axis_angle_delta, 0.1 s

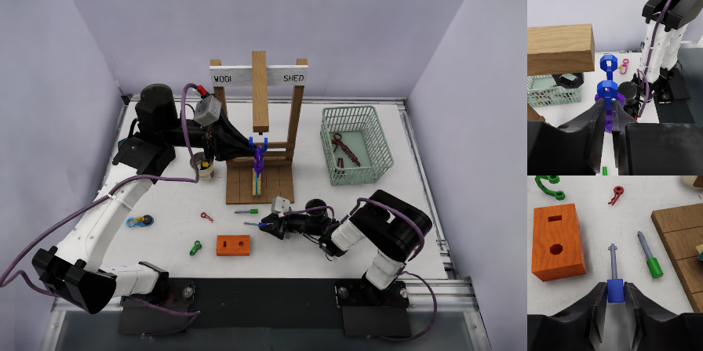R 198 3 49, 21 94 -26, 98 -20 4, 17. L 224 38 413, -6 -100 -3, -100 6 0, 6. Camera -165 14 956, 51 -1 -86, 0 -100 1

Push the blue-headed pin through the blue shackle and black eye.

right position: 1.4 -0.5 6.6; rotation: -0.04 -0.92 0.40 14.8; gripper: 0.0
left position: 0.0 -0.3 -0.2; rotation: -0.15 0.96 0.23 0.4; gripper: 0.0
